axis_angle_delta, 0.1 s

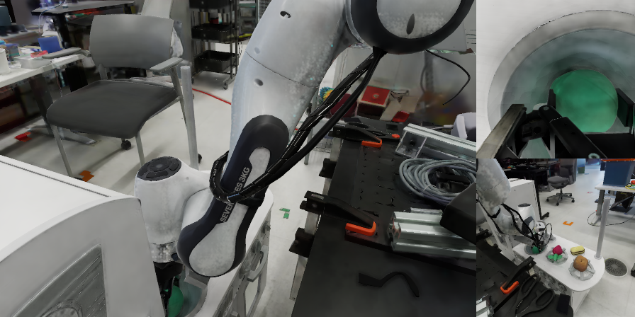R 603 212 -28, 5 4 -100, -24 97 3, 60. Camera 291 522 598, 36 -76 -54, -90 -43 0

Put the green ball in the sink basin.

position: 0.0 -0.3 0.0; rotation: -0.67 -0.48 -0.57 0.2; gripper: 2.0
